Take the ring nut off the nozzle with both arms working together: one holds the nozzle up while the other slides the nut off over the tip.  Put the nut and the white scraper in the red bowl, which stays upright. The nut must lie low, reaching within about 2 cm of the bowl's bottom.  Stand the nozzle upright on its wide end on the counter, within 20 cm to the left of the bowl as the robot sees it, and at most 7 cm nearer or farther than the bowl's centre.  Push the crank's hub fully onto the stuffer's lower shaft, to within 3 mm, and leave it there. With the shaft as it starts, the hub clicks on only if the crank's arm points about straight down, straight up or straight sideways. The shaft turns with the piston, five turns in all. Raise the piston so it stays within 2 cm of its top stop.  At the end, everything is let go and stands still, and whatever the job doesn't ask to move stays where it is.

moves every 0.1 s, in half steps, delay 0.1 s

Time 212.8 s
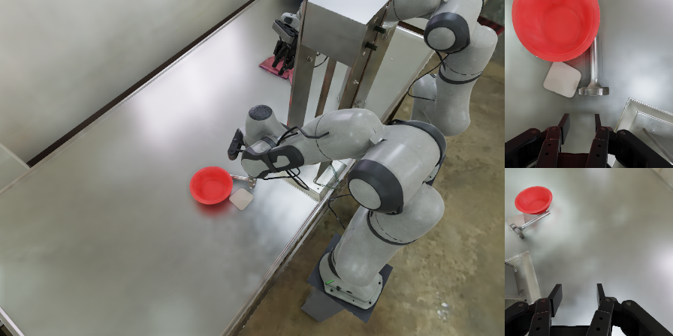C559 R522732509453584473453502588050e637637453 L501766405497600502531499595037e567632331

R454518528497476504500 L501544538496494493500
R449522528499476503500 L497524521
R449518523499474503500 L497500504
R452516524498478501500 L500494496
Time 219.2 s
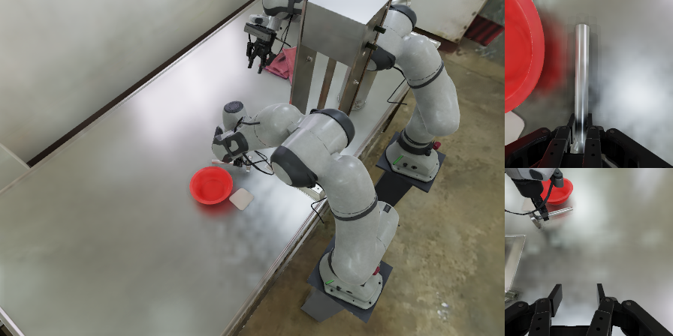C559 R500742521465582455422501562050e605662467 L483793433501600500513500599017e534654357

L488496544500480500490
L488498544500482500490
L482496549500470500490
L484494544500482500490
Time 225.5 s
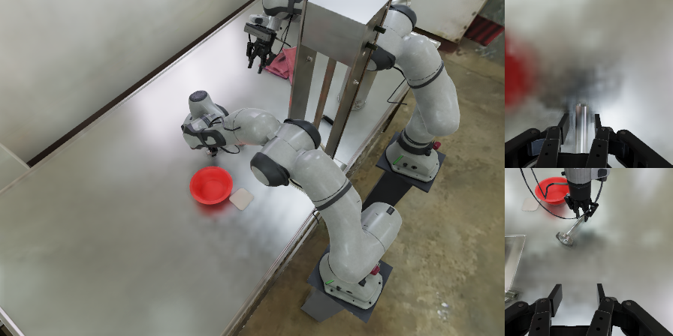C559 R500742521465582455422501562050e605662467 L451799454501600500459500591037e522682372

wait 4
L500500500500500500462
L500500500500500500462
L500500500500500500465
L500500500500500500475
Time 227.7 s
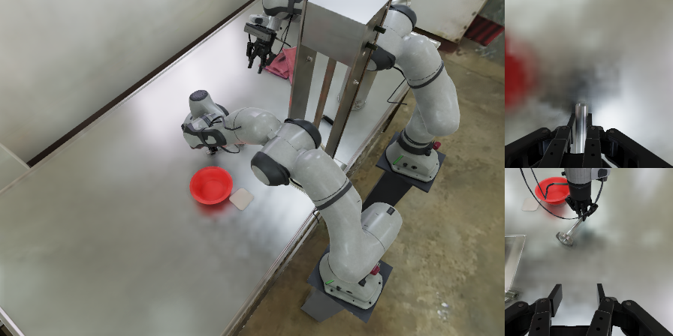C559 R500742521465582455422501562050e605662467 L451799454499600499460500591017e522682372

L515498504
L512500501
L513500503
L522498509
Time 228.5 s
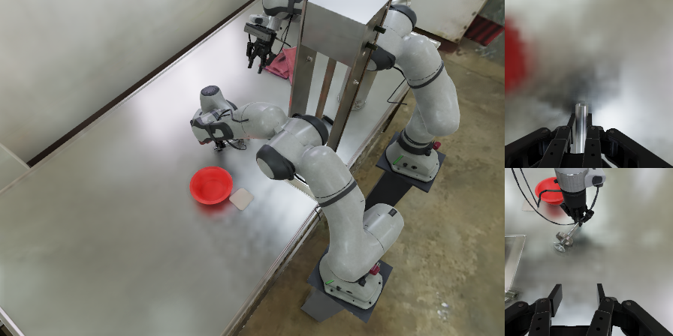C559 R500742521465582455422501562050e605662467 L461798458498600498460501591017e527678375

L562486525
L536490513
L527492509
L529494508
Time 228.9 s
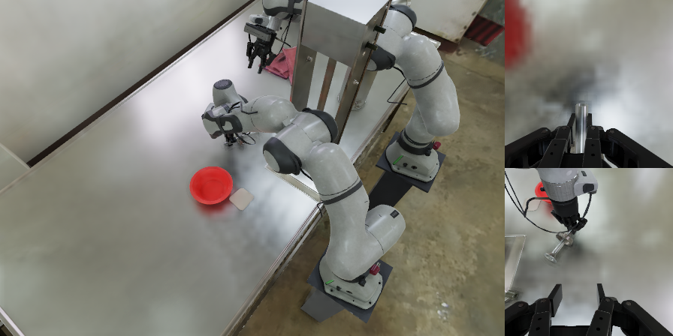C559 R500742521465582455422501562050e605662467 L471796463498600498460501591017e531675376

L533492512
L522490509
L501470497
L499450494
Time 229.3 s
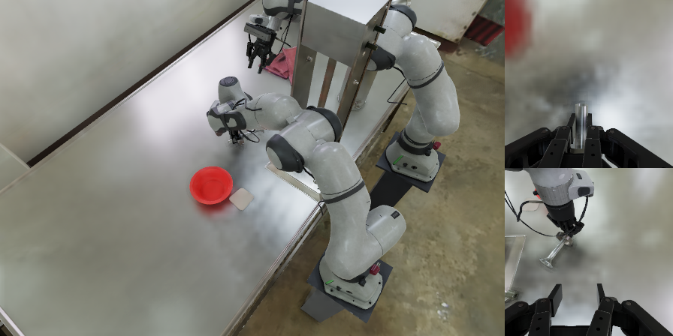C559 R500742521465582455422501562050e605662467 L476794465498600498459500591017e534673376

L496430500500496500490
L492430506500492500490
L490446507500490500490
R483510488500492500500 L478464518498480501490
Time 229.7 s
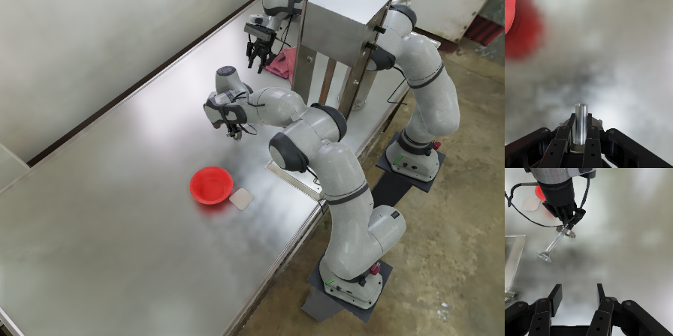C559 R500742521465582455422501562050e605663467 L474781466497600499456500590017e535669374

R465520475500486500500 L466474531496468502490
R448532468502482499500 L460484536496468502490
R446534469502480499500 L464488531498472501490
R455524473499482498500 L471490523498478501490
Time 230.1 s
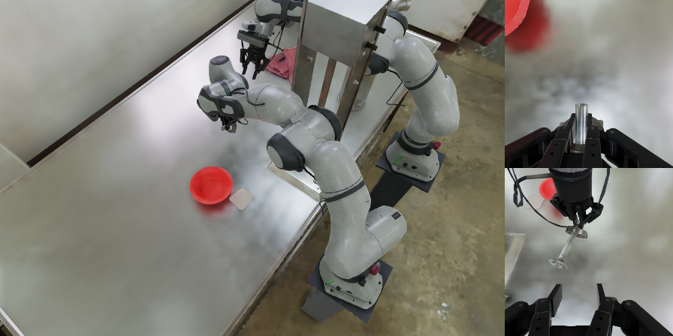C559 R492747515469582452416500554050e601670469 L468776472497600497438501578017e534676378

R455522473499482498500 L471488522498478501490
R454524472500482500500 L472490525498476501490
R454526472500484500500 L473492522498478501490
R475516486499492498500 L484494513498488501490
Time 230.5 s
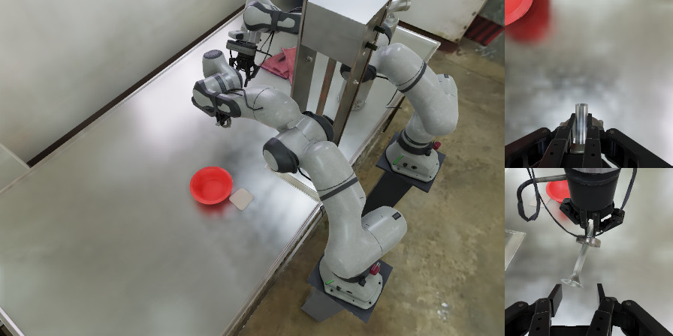C559 R483752508476582448409500542050e596682474 L462775476497600495425501566017e531686382

R496502500 L493486508499480503490
R504492503 L498476505499466503490
R501496497 L508476498498474501490
R501504497 L516486492498486501490
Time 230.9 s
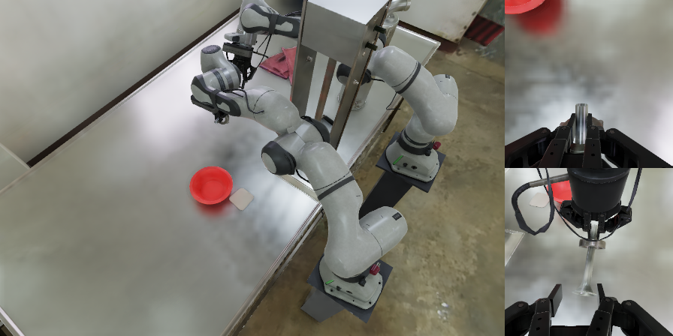C559 R481753507477582448408500540050e594688476 L461772478497600494415500552017e531692384

R502504499 L518490487498488501490
L514488488500490500490
L511490490500492500490
L509496491501492502490
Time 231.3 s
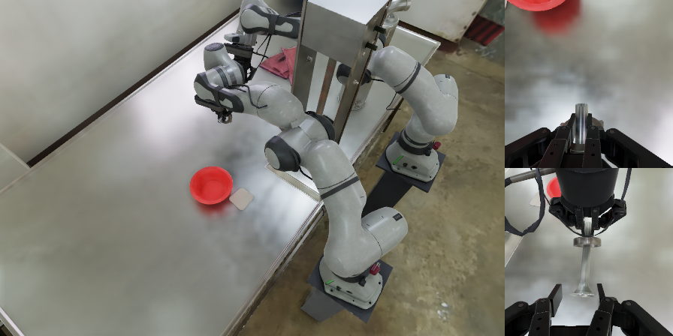C559 R481753507477582447408501540050e594689476 L465770477497600492411501545017e533686383

L510494493501494502490
L512490492500494500490
L507492492498494501490
L503496496
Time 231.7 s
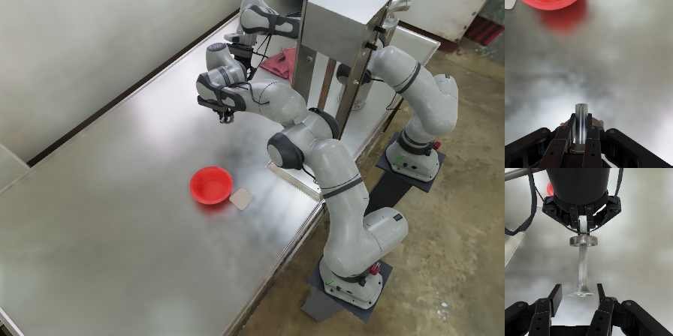C559 R481753507477582447408501540050e594689476 L467769475497600492409500541017e535681382

hold
L496498497
L496498496
hold
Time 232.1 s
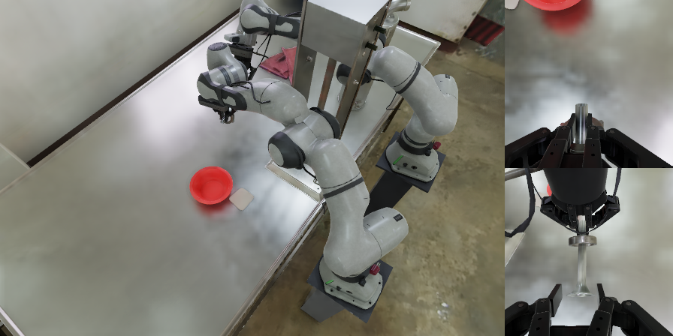C559 R481753507477582447408501540050e594689476 L467768475497600492408500540017e535681382

hold
hold
hold
hold
hold
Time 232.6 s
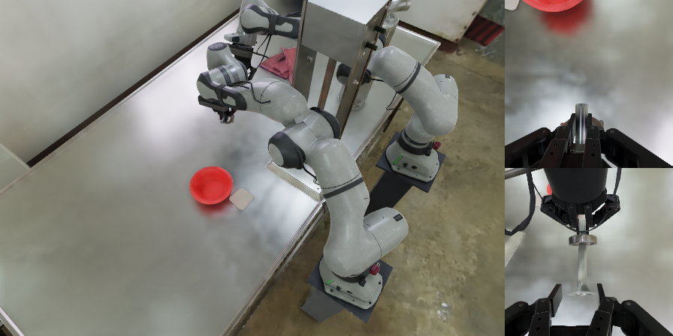C559 R481753507477582447408501540050e594689476 L467768475496600492408500540017e535681382

R492516484
R486532467
R479542459
R483536466
R488524477
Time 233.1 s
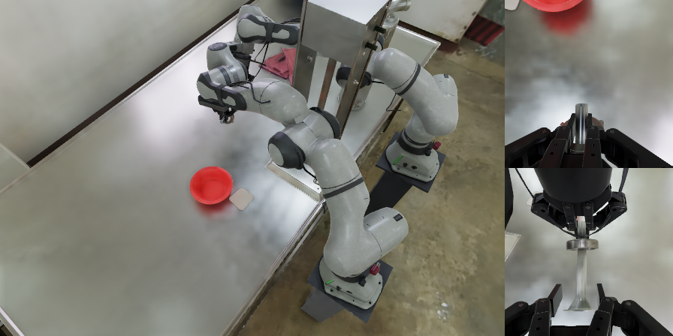C559 R478760500478582447408501540050e593689473 L467768475496600492408500540017e535681382

R491520482
R493516486
R495514489
R496514493
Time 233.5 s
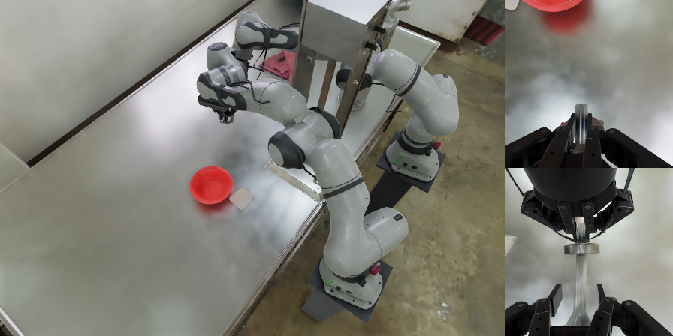C559 R477763497478582447408501540050e592689471 L467768475496600492408500540017e535681382

R494514492
R494514492
R494514492
R494514492
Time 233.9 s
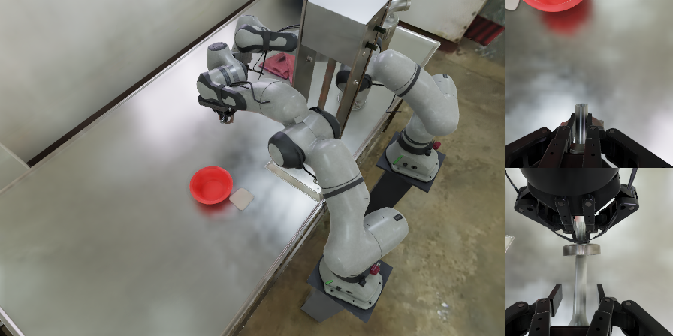C559 R476766495478582447408501540050e591689470 L467768475496600492408500540017e535681382

R495512494
R496506497
hold
hold
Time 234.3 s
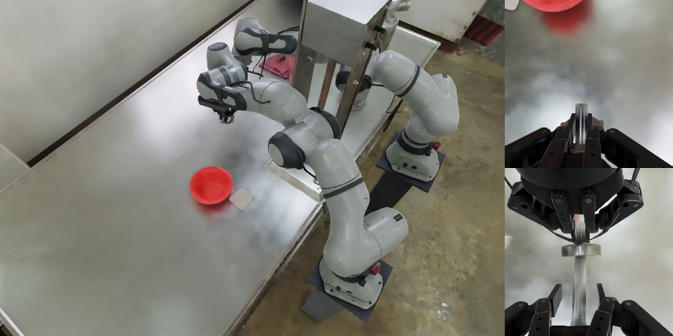C559 R476768494478582447408501540050e591690469 L467768475496600492408500540017e535681382

hold
R497500499501500502460
R497500499500500500460
R499502498500500500460
R500500500500500500463
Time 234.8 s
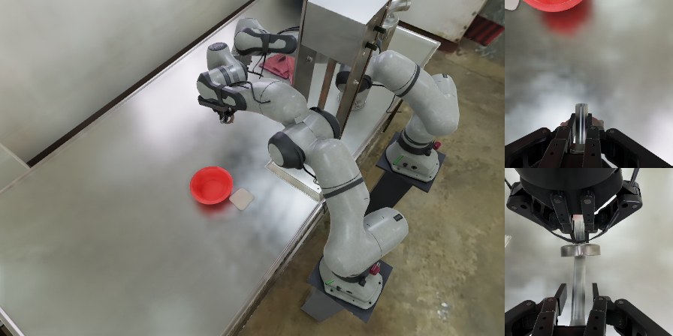C559 R475768494478582448408500540033e591689469 L467768475496600492408500540017e535681382

R500502500500500500472
R500500500500500500481
R500500500500500500483
R500500500500500500483
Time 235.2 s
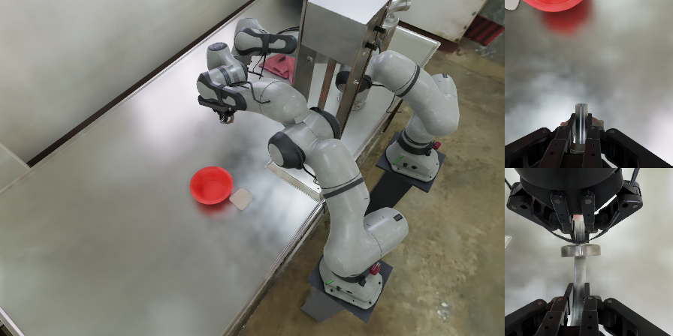C559 R475768494478582448408501540017e591689469 L467768475496600492408500540017e535681382

R500500500500500500483
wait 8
L500498500500500500540
L500496500500500500540
L501494502514500493540
L502496504527500487540
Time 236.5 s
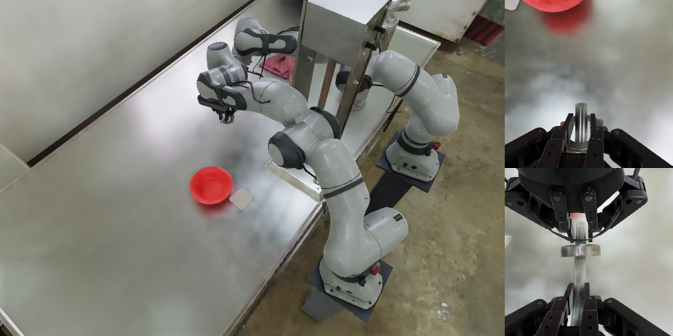C559 R475768494478582448408501540017e591689469 L467767476497600493408500540030e535679381

L498498496533500486540
L501498497531500486540
L509498504531500486536
L504498504531500486528
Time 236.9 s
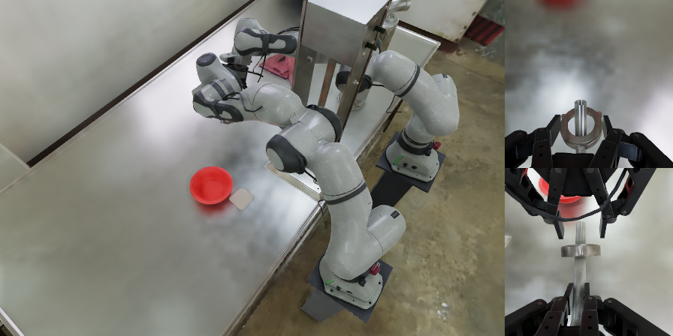C559 R475768494478582448408501540017e591689469 L467766476507599516408500540064e533669373

L501498502531500486519
L504496503531500486510
L504496503531500486500
L504496503531500486500
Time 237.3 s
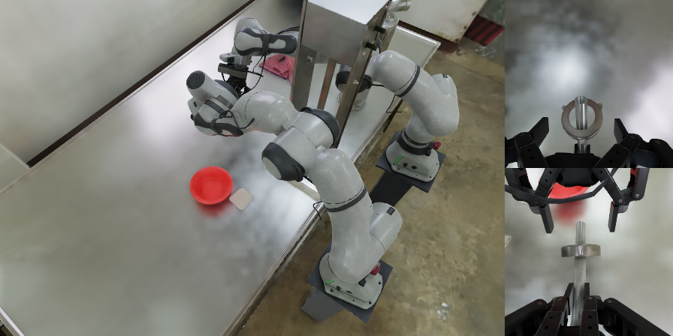C559 R475768494478582448408500540017e591689469 L467764477516591537408500540088e529665366

L505512511526500489500
L509524518518500491500
L509524522511500495500
L502518517506500499500
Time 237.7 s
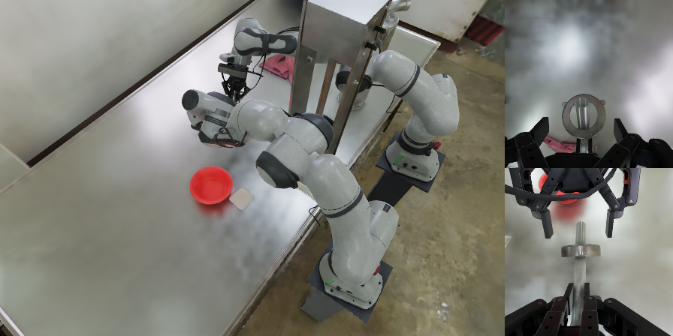C559 R475768494478582448408500540017e591689469 L469767479523583551408500540087e525665362

L498512510
L502514508
L503516510
L501514511
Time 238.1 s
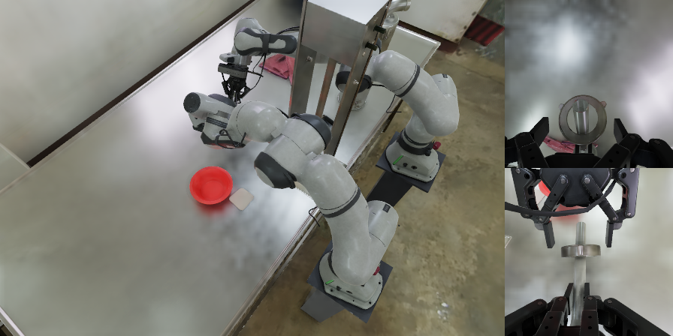C559 R475768494478582447408500540017e591689469 L470770481523582552409500540087e524667363

L501514511
L500514509
L498510505
L497504504
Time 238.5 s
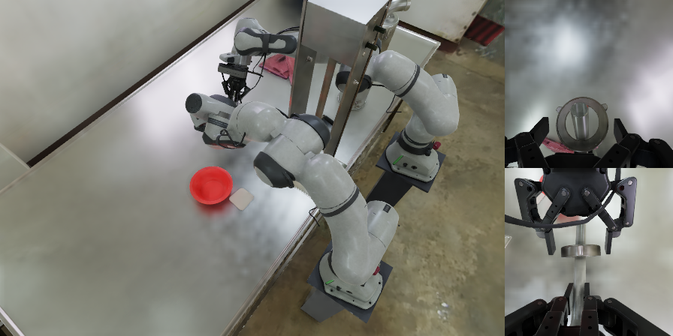C559 R475768494478582447408501540017e591689469 L471772482523582552409500541087e524669364

L496502502
hold
hold
hold
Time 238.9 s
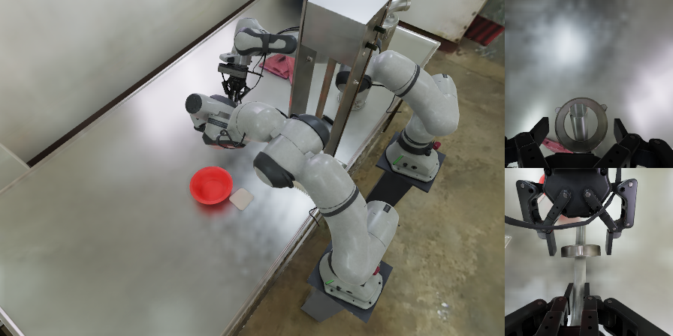C559 R475768494478582447408501540017e591689469 L470772483523582553408500540087e524669365

hold
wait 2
L500500500500500500460
L500500500500500500460
L500500500500500500460
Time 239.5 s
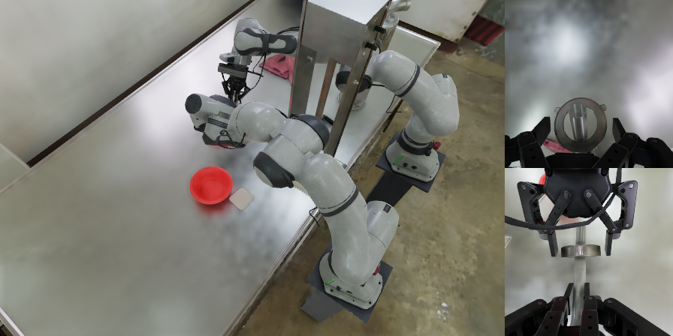C559 R475768494478582447408501540017e591689469 L470772483523582553408500540080e524669365

L500500500500500500460
L500500500500500500460
L500500500500500500460
L500500500500500500460
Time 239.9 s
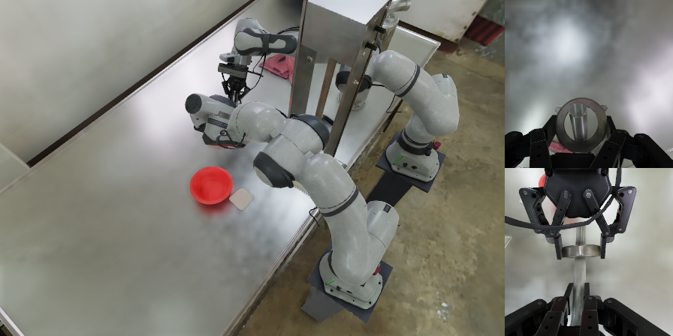C559 R475768494478582447408501540017e591689469 L470772483523582553408500540067e524669365

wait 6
L495488489
L489476479
L483478453
L478492435
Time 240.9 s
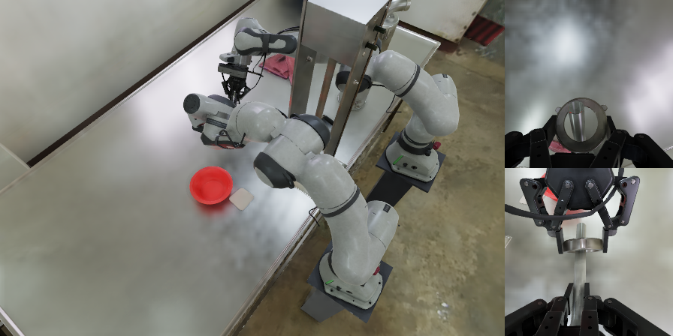C559 R475768494478582447408501540017e591689469 L468770480523582553408499540067e524668363

L480504438
L483500444497500499490
L485496443494500501490
L483498439495500503490
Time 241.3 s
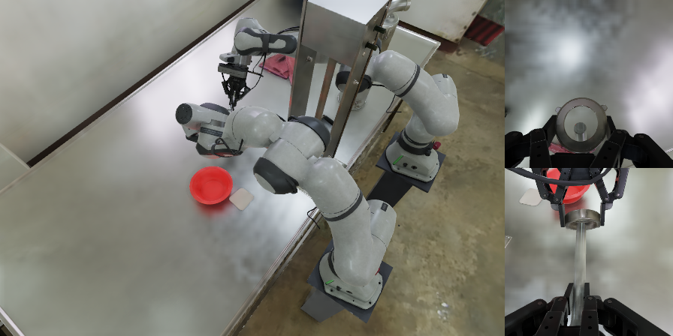C559 R475768494478582447408501540017e591689469 L463770468522582552408500540067e523663358

L486504433483500506490
L493510432472500512490
L499504453476500510490
L498504452476500510490
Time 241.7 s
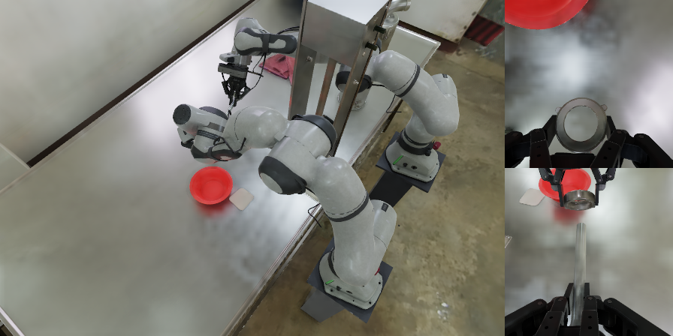C559 R475768494478582447408501540017e591689469 L460771455518590541408500540067e527659356

L493514432470500511490
L494506449476500510490
L499500453478500509490
L493510437471500513490
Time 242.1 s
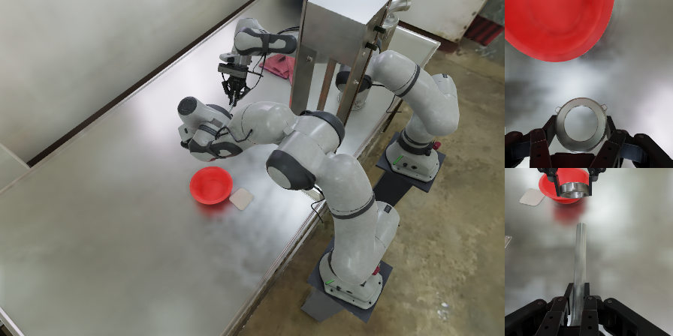C559 R475768494478582447408501540017e591689469 L459772444511596525408500540067e531655356

L494506447476500510490
L497502454479500511490
L494508436471500513490
L495508446476498510490
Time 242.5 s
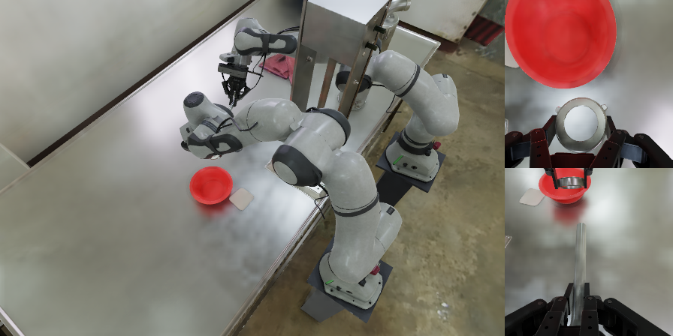C559 R475768494478582447408501540017e591689469 L457774433503600507409500541067e534654358

L496502453478498509490
L492506435471500513490
L494506447477500512490
L497502459480500510490
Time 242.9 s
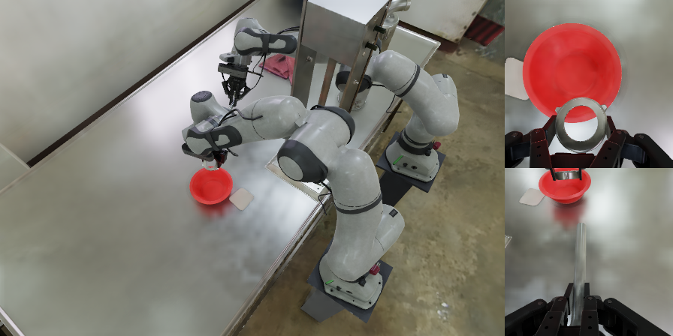C559 R475768494478582447408501540017e591689469 L456776421495599488408501540067e537653359

L493504450479500511490
L491504446476500510490
L498502474487500506490
L498502479489498505490
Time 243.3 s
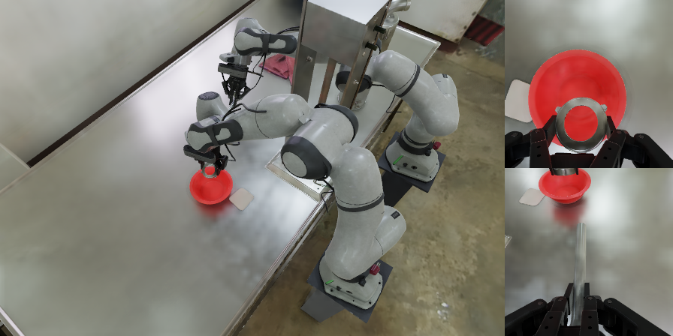C559 R475768494478582448408501540017e591689469 L455777413489596475409500540067e539653361

L495502473489500505490
L496504470487500506490
L497502481491500504490
L498500483491500504490
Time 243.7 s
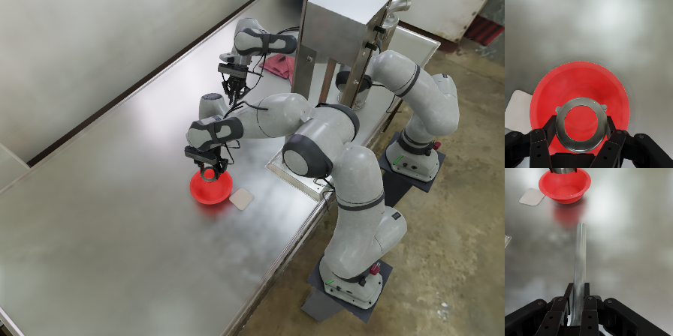C559 R475768494478582448408501540017e591689469 L454777408486594468408500540067e540653361

L497500481493500504490
L497500481493500504490
L498502483493500504490
L498500487493500504490
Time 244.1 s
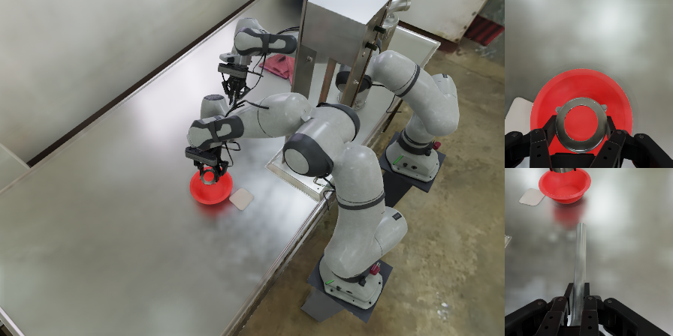C559 R475768494478582448408501540017e591689469 L454778405484592464408500540067e540653362

L501500493
L500500496
L497500495
L498500496
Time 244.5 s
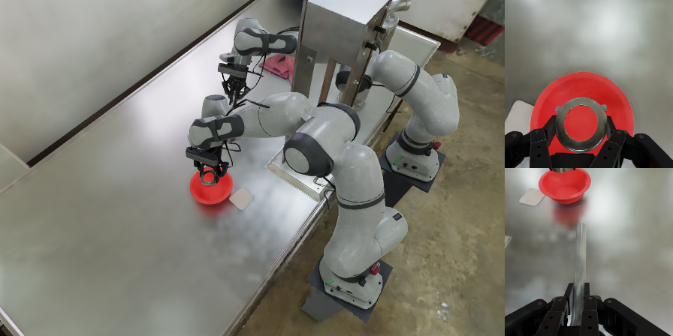C559 R475768494478582448408501540017e591689469 L454778405483591462408500540067e541653363

hold
hold
hold
hold
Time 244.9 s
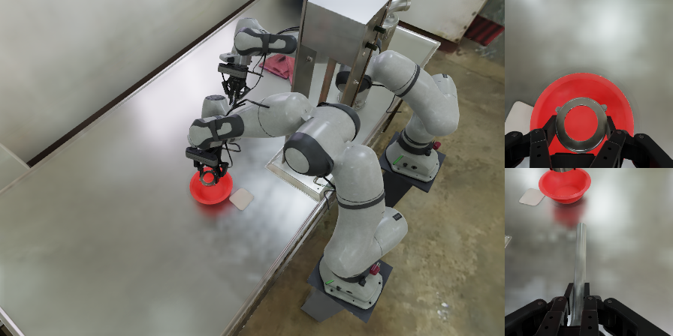C559 R475768494478582448408501540017e591689469 L453778404483591461408500540067e540654363

hold
L501522497
L503546496
L501562497
L498552501
L498534501
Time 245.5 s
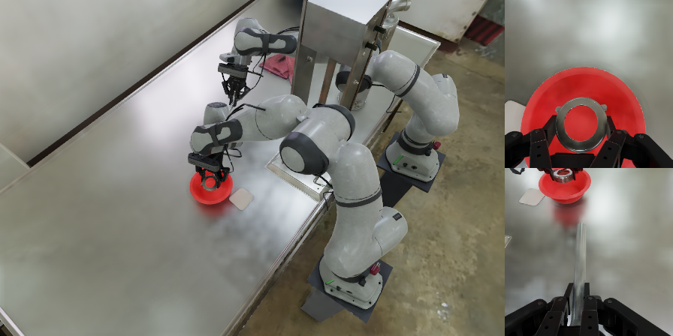C559 R475768494478582448408501540017e591689469 L454787403483591461408500540067e539657365

L498526501
L498524501
L498520501
L497516504
